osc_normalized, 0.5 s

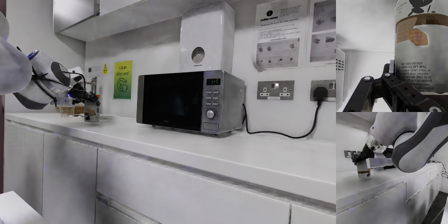R 516 413 101, 86 17 -49, -20 98 0, 73. Camera -45 -454 115, 81 58 -4, 58 -81 5

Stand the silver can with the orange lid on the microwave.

[0.184, -0.212, 0.662, 0.003, -0.002, -0.004, 0.26]
